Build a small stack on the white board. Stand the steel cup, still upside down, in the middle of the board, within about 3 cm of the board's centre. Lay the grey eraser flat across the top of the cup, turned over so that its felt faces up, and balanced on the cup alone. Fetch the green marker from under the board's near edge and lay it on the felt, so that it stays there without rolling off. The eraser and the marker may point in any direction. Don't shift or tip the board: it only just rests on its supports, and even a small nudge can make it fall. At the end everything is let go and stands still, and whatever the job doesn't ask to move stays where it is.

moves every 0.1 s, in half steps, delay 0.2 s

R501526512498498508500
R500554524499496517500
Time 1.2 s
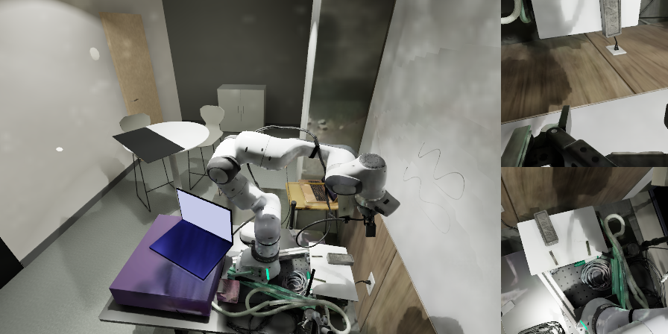C531 R615672424526595519518476595089e482607445

R502578534497494525500
R503590539494492531500
R505592540493494532500
R507590537493494532493
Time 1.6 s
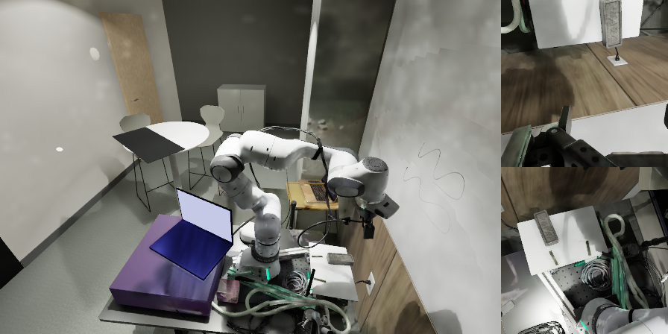C531 R615679428519596519517478596089e486605445

R506590534492494531493
R507588532492494531495
R509560518493496523500
R512558517491496523500
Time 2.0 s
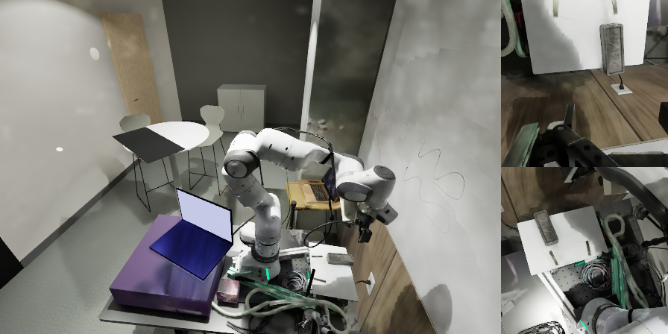C531 R614694435502598518516482597081e497601444

R514560518491496523500
R515570525492494527500
R514552518492496521500
R516558518491496523495
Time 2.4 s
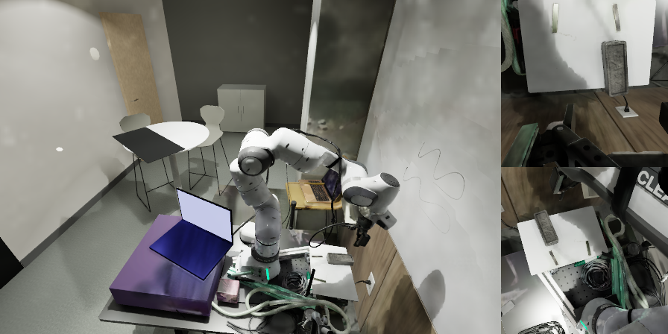C531 R614704439490598516515486598082e508598444

R516562521491496524495
R516574527492494527500
R516556518492496521500
R516560521493496523500
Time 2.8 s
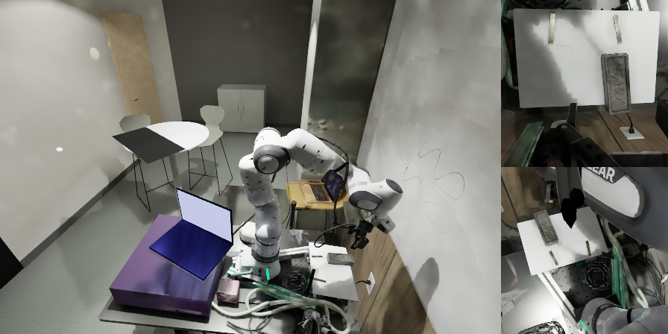C531 R614714444478597514514489598077e520597444

R516564521492494525500
R516572527491494529500
R513554519491496523500
R513556519492494525495
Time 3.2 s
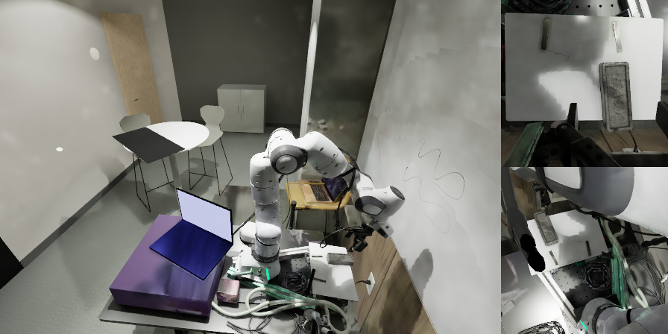C531 R614724448467594511512492599077e534598444

R512550517493494523495
R512548517493496523500
R510544516491496523500
R509534513493496519500
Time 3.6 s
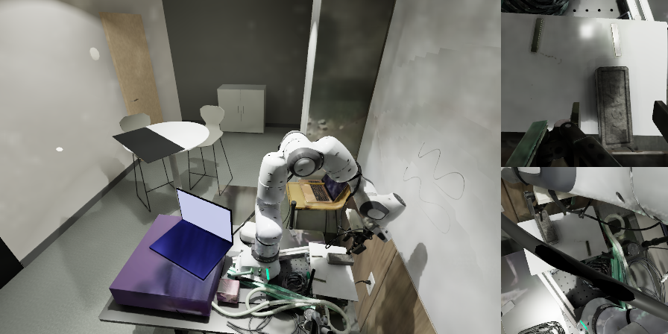C531 R615734452457590509509495599072e547601446

R509526509492496516500
R508520506493498514500
R507514503494498513500
R507510503493498510500
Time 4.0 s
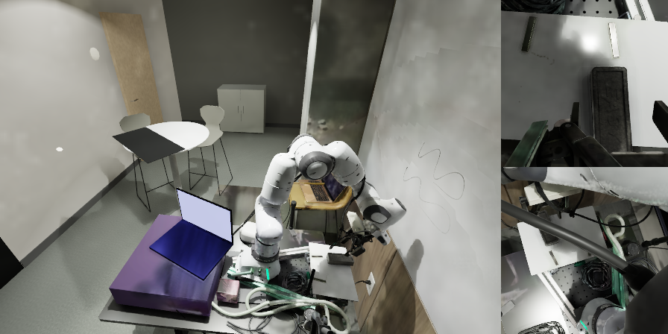C531 R615741455450586507507497600072e556605447

R505510503493498510500
R505508503493498510500
R505508503493498510500
R504504500494500508500
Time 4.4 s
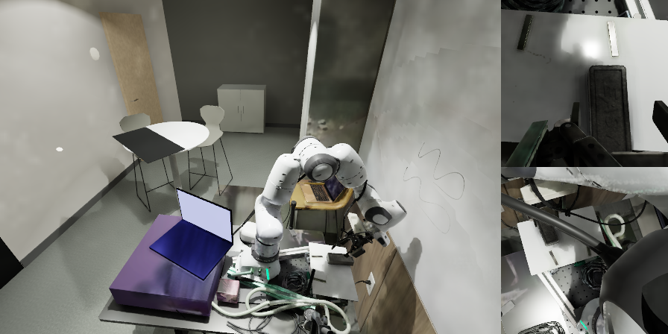C531 R616744457447585506507498600072e561608448

R505500498495500506500
R504494495496500505500
R504492495496500505500
R503490495496500505500
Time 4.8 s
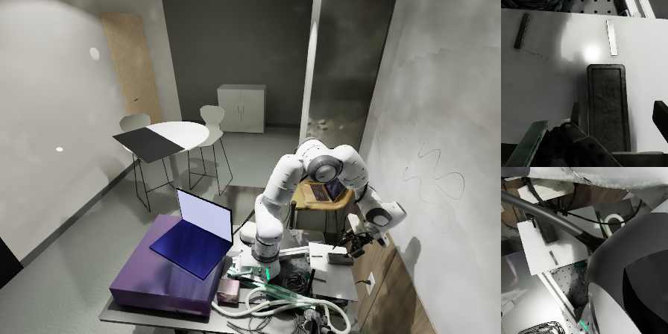C531 R616746457445583505506498600072e563609448

R503490495496500505500
R504492495
R504496497
hold
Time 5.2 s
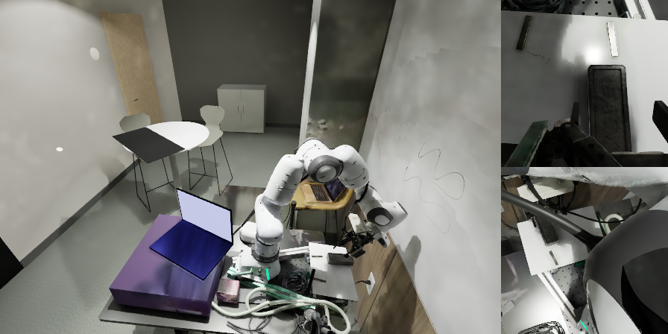C531 R616745457444583504506499600072e564609448

hold
hold
hold
hold
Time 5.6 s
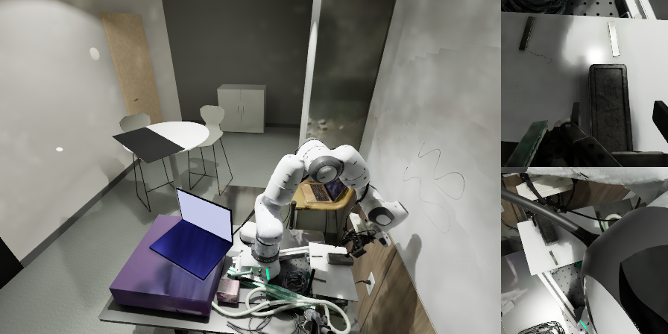C531 R616745457443582503506500600072e565610448

hold
R497518501500500504500
R495538502500498509500
R495554502501498512492
R497560501500498513492
R500556500501498512494
R502546501502498510500
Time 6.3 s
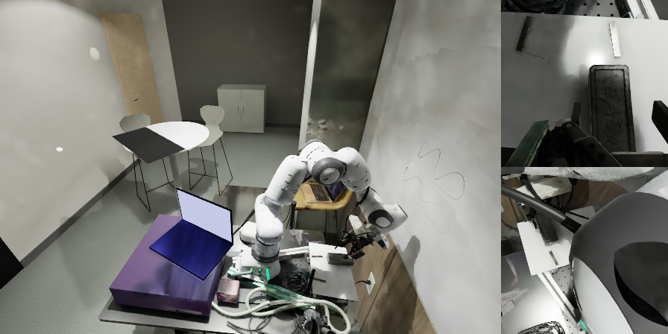C531 R615749457440580503506501600067e568612448

R504532502501498507500
R504524502
R504518500
R503518499
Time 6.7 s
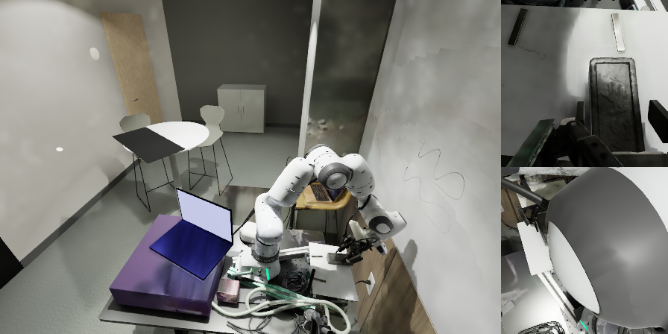C531 R615756457436577503506501600064e574617449

R503518499
R502520501502498501500
R503518499
R504514500
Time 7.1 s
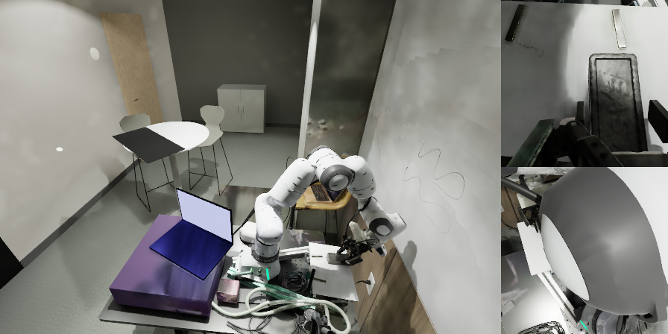C531 R615759457435576502505501600064e576619449

R504510500
R504506500
R504504500
R504504500
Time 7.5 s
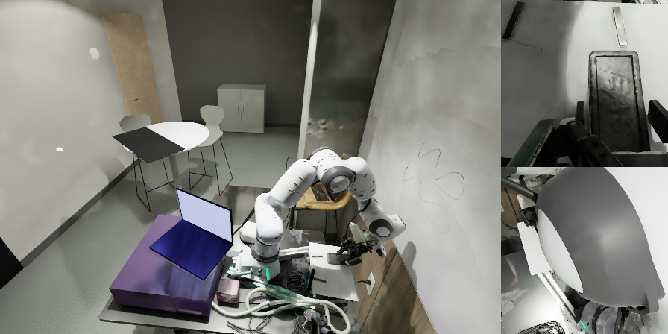C531 R614760457435576502505502600064e577620449

R503504499
R503504499
R503504499
hold
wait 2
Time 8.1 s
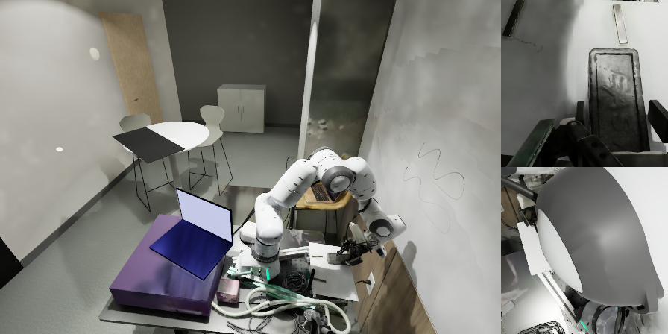C531 R615760457435576502505501600064e577620449

hold
hold
hold
R496496500500502500460
R496494500500502500460
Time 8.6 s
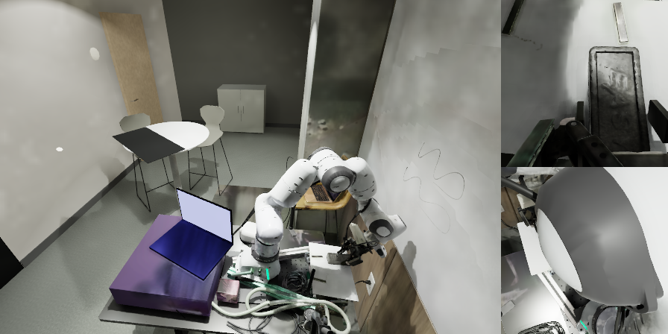C531 R615761457435576502504501600064e578620449

R493492501500502500460
R491488500500502500460
R488486501500502500460
R488482501500502500460
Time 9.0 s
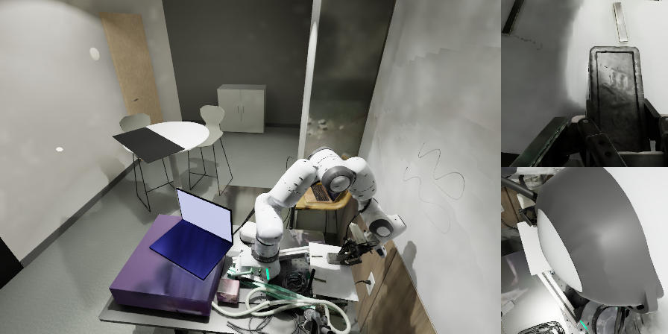C531 R615760457435576502504501600047e578620449

R489460504495506493460
R488440506490510484490
R489422510482516474490
R485410513475522464490
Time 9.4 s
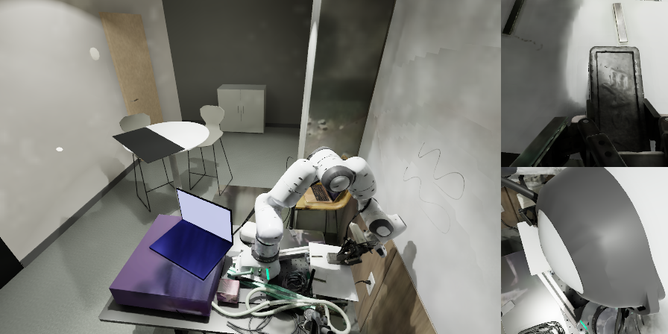C531 R616760457436577502505501600047e576619449

R481416513472524460490
R474428512471524458490
R470452508470526457490
R468470507470526457490
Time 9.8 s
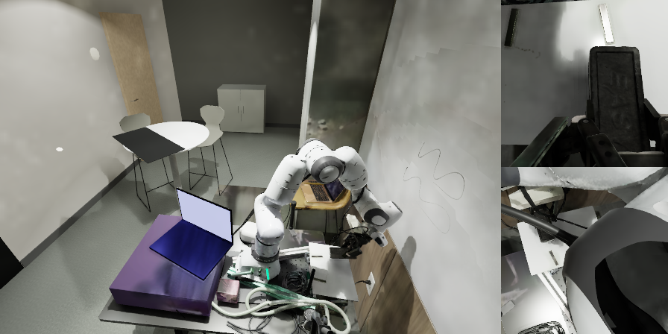C531 R618750460449586499514510599047e564610450

R469480505471528458490
R471484506471528458490
R473486505471528458490
R475484506471528458490
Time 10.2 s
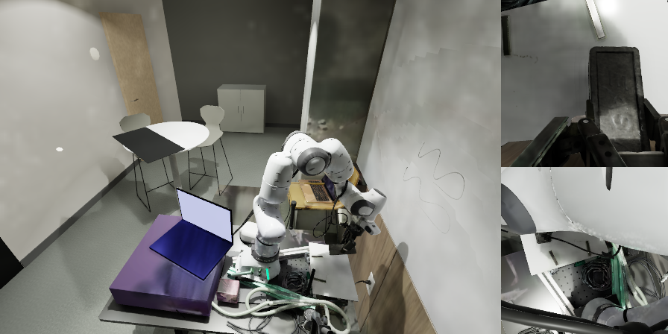C531 R617747461468594490528520594047e551603451

R476484509474528457490
R478484509474526457490
R478484509474526457490
R479484508474528457490
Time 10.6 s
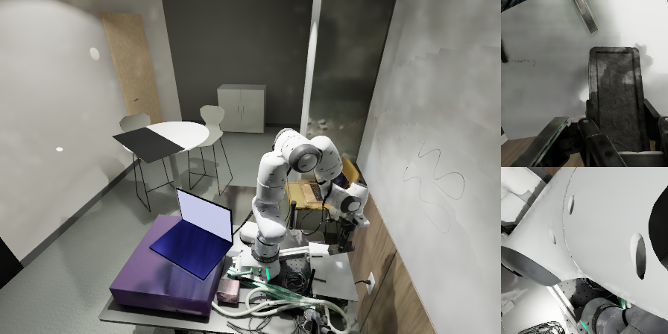C531 R615747462487597478543526586047e543600451

R480484508477528456490
R483484507477528456490
R483484507477526456490
R486484507475526455490
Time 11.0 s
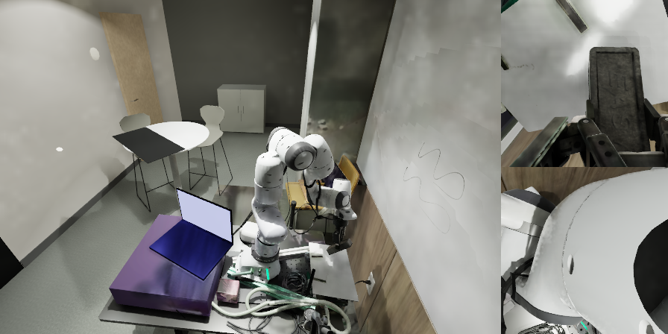C531 R614746464504594465558526577047e538599452

R486484502472528456490
R488482501472528456490
R491484500472528456490
R493488501471528458490
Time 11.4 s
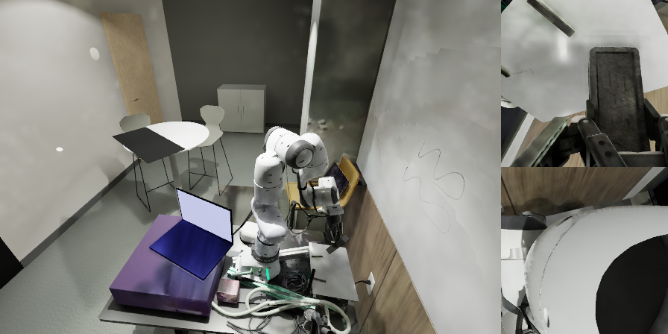C531 R612745466519586453572521567047e537599454

R495492502471526458490
R499494506471526458490
R503496508476522462490
R505498509478520467490
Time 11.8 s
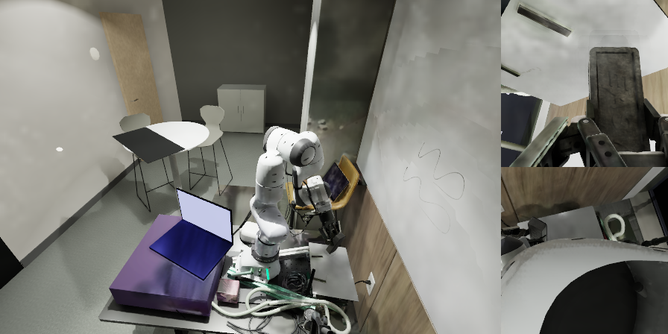C531 R610743467529573439583513555047e538600458

R508498506485514480490
R507498503491510487490
R509496500495506493490
R508494497496504494490
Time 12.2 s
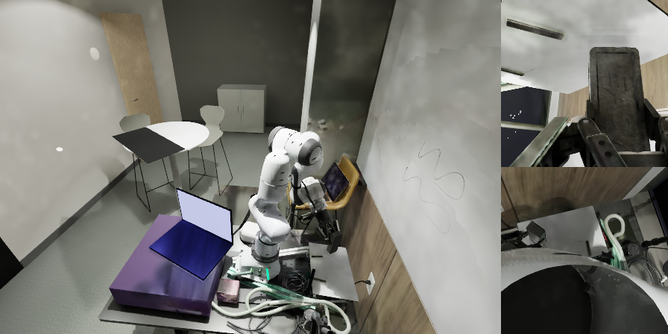C531 R609743468533563430588506547047e544602463

R506492496495504496490
R504492495495504496490
R504494497
hold
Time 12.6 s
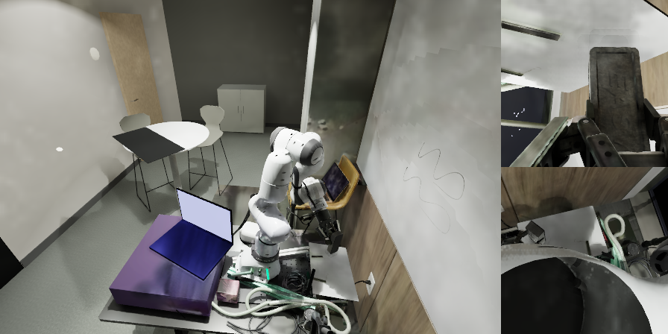C531 R610743468533562429589505546047e545603464

hold
hold
hold
hold
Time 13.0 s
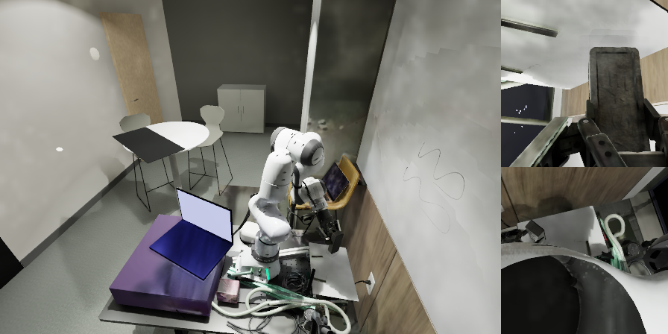C531 R611743468533561428589504545047e546603464

hold
R498508499
R498514499
R497520501
R499520502
R501520503
R503520504
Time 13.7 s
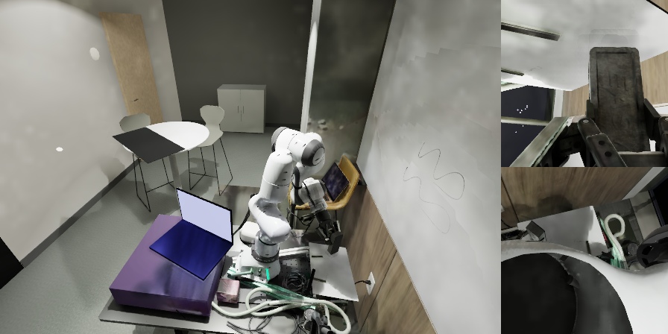C531 R610744468533560427589505545047e547604465

R504522502
R504516502
R504512502
R504508502
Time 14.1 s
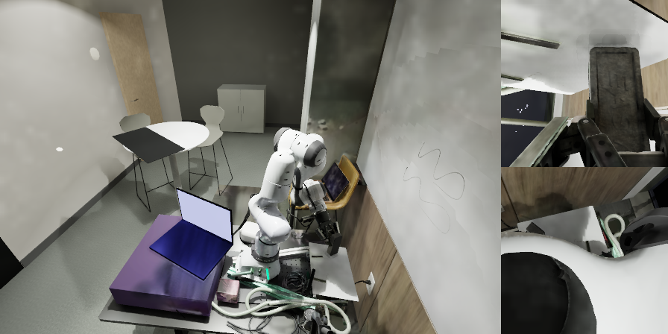C531 R610747468533560427589505545047e549605466

R504504500
R503502499
hold
hold
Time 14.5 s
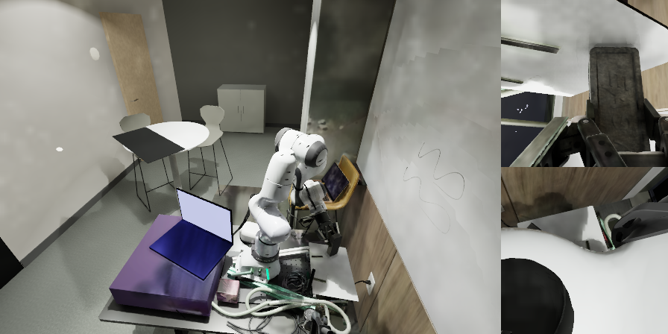C531 R610747468533560427589505545047e551605466

hold
hold
hold
hold
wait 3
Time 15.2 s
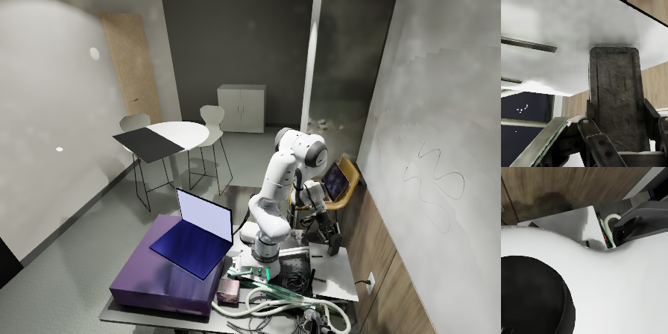C531 R610748468533560427589505545047e551605466

hold
hold
R498500499500498500529
R498500499500498500529
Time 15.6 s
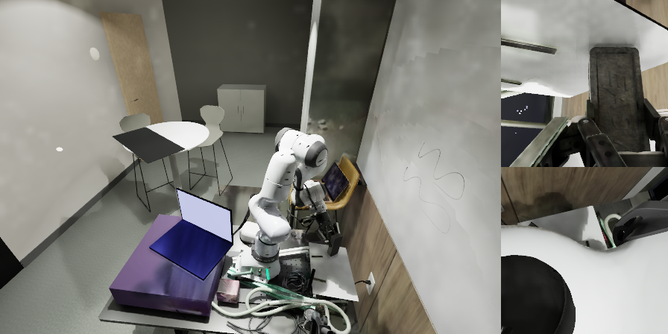C531 R610748468533561428589504545047e551605466

R498500499500500500529
R498498499500500500521
R500498500500500500512
hold
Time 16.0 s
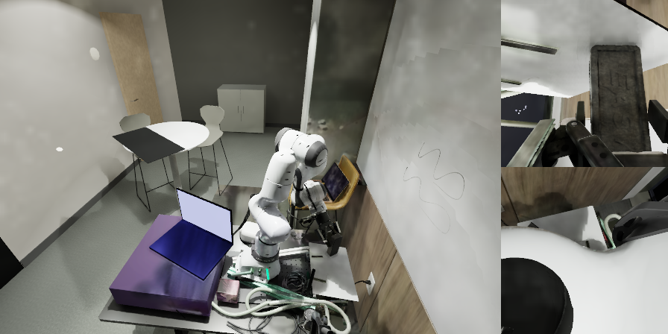C531 R610748468533561428589505545068e551605466

hold
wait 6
R496470505507504503500
R493442510515506505500
R488400516525512512509
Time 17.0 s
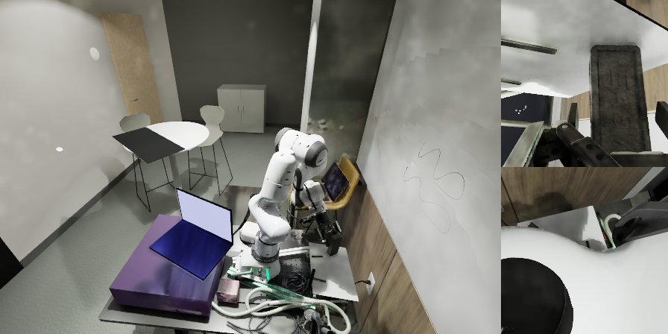C531 R610748468534561428589504545076e549605466

R482366518532514515509
R479358497538520514511
R476366475541524511500
R471412440539528507500
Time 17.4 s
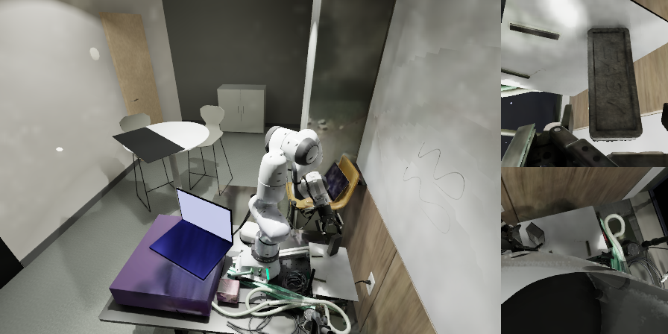C531 R610736472526570433592504539085e537600460

R469454416533528505500
R468488414525526503500
R467508411522526504500
R469514412521528503500
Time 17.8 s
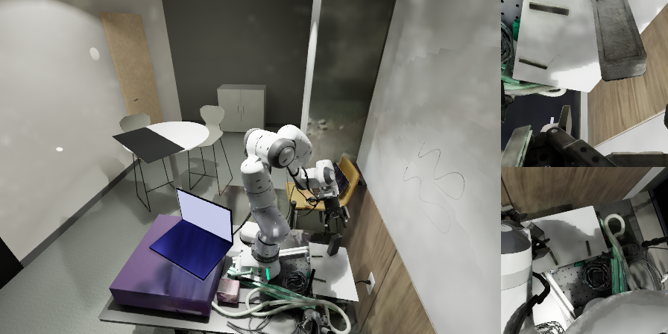C531 R608722464516581444596500527089e517597448

R473514412521530501500
R475512408521530501500
R475512408522530500500
R476512411522530500500
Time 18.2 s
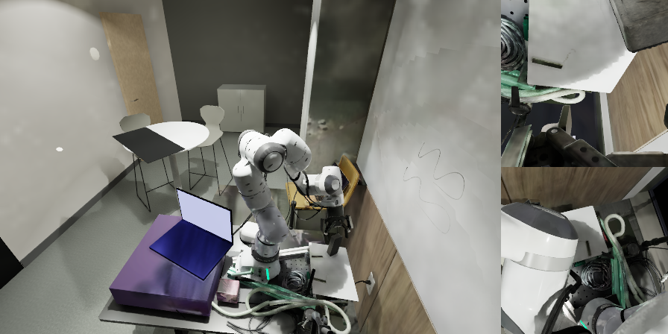C531 R605724451508586450599497512089e509598444

R474510410522530500500
R475510408522530500500
R476510411520530501500
R479510410521530499500
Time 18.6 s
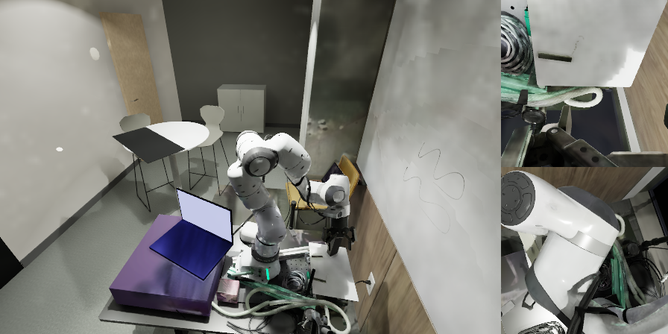C531 R602726437503591458600496497089e504599442

R479512410522530500500
R479512410522530500500
R473514412520530501500
R469518412520530501500
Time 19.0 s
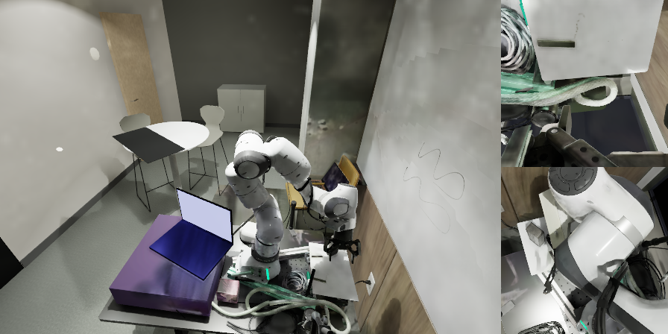C531 R600727423498594467598495481089e502599441

R466522413520528501500
R474518439515520501500
R466526442513518502500
R458534444512516503500
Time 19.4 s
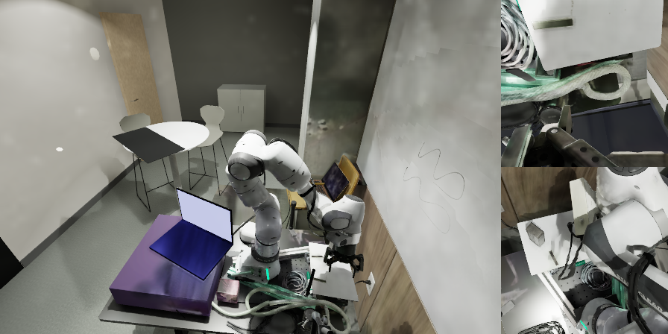C531 R596729410496597476594496467089e501600440

R447542435512518503500e516496490
R457534446510514502500e514498489
R449536449505510503500
R440540449503506504500
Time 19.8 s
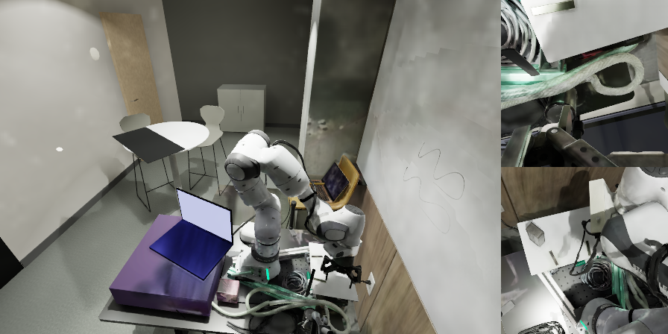C531 R590733402495598483591498459089e501600439

R427548448503506504500
R441538456503504504500
R438538462
R439536464
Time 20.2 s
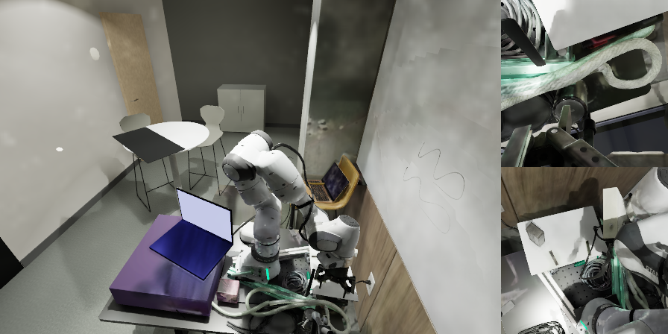C531 R583739397495599486590499456089e501600438

R437538465
R439536469
R451530472
R457524475
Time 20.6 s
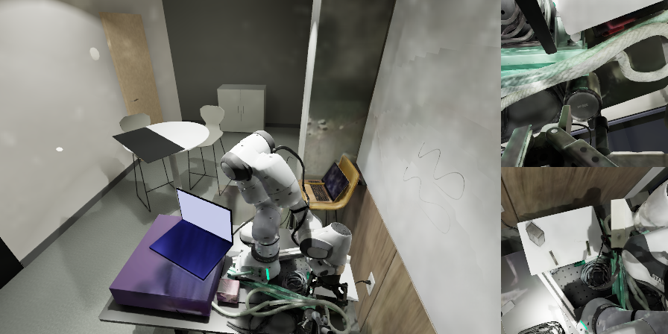C531 R576744394495599487589499455089e501600439

R463520476
R465518477
R466518477
R466516477
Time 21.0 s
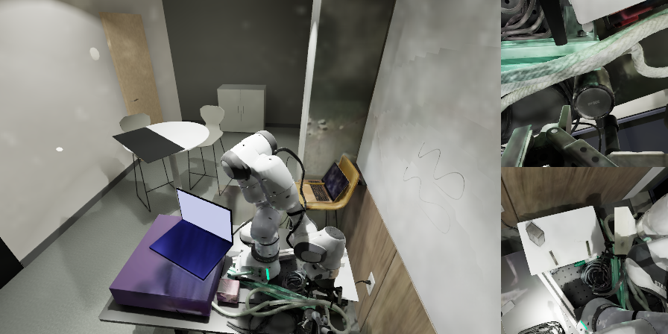C531 R571747392495599487589498455089e502600439

R466516477
R466516477
R471514477e510500487
R476510480e508500488
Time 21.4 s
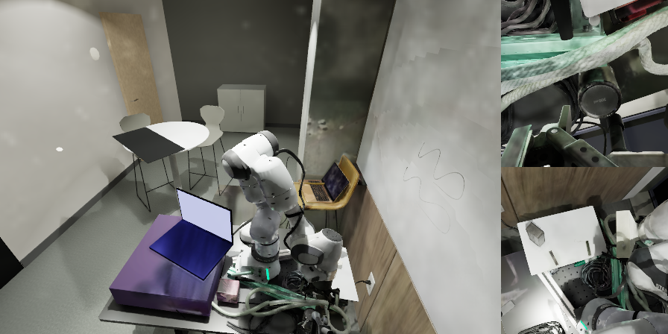C531 R569748391495599487589498455089e503599439

R482508482
R487504485
R489504486
R489504486
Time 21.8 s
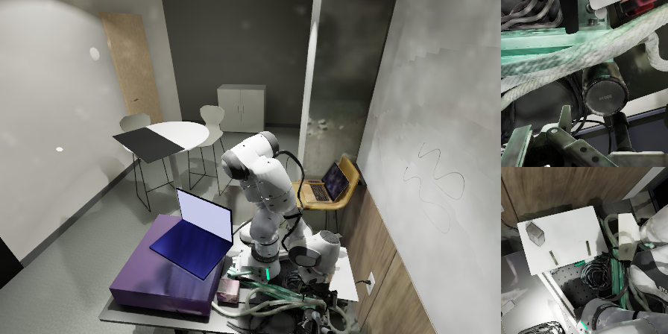C531 R567749390495599487589499455089e503599438

R491504487
R493502488
R494500488
R497500492
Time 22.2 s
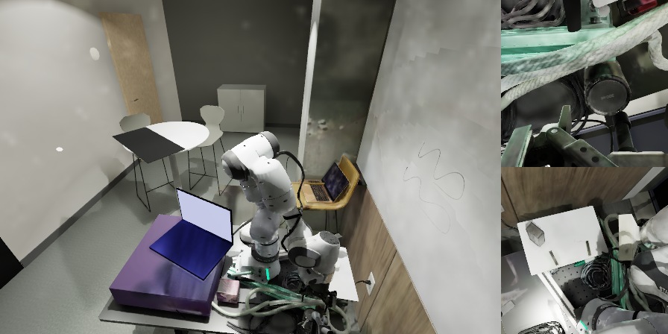C531 R566750390494599487589499455089e503599438

R498500495
hold
hold
hold
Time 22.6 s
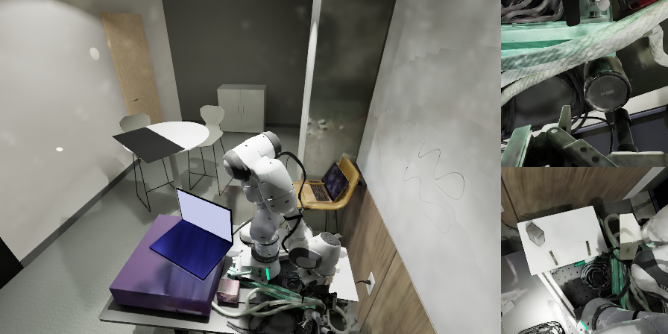C531 R566750389493599486589500455089e504599437

hold
R496518498499502502489
R493538497499502502489
R493538497500502500492
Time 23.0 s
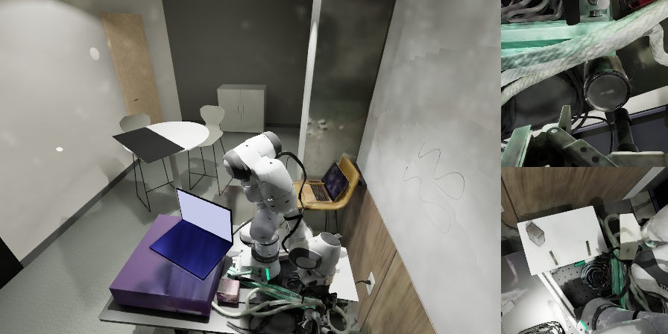C531 R566750389493599486589500455088e505599437

R494546495500502500496
R495546493501502498495
R497544492
R496542494
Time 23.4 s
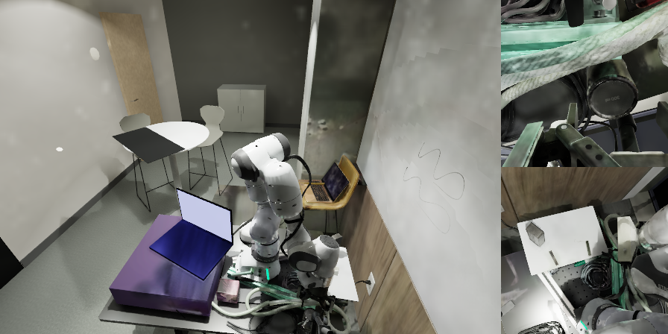C531 R565755389492599486589500455075e513598434

R496530494
R498526495
R500522496
R502522496
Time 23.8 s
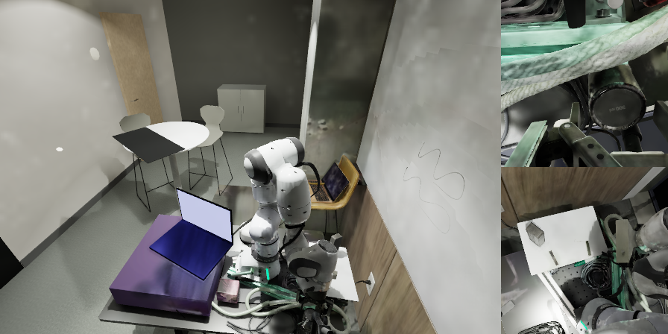C531 R564760388492599486589501455073e523599430

R504522497
R503524499
R503518499
R503512499
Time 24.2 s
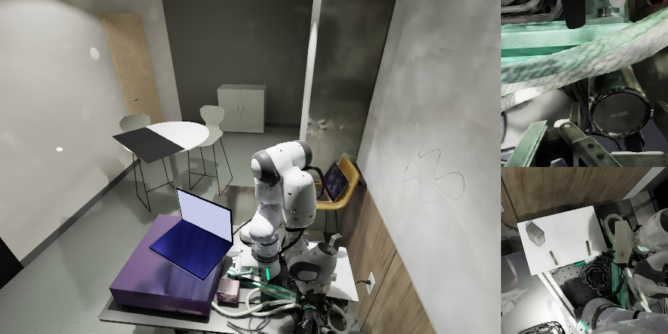C531 R564763388492599486589501455073e529600428

R503506499
R504502500
R506500501
R505500503
